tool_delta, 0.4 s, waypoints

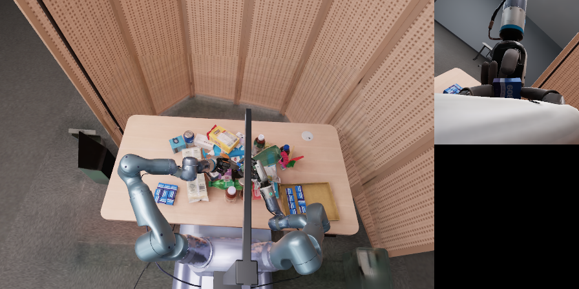R 112 1015 478, -99 -15 0, 9 -62 78, 31, tips -26 95 110, -45 125 133, -46 75 91, -54 66 72, -70 68 55. L 96 1016 481, 99 10 -4, -6 78 62, 51, tips -3 88 124, 12 133 140, 18 75 88, 38 80 89, 57 85 83. Camera 1308, 0 86 51, 100 -1 0

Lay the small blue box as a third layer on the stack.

R501501502500501500481t500500500r500500500 L500500502500500500502t500501499i500499500l500500500
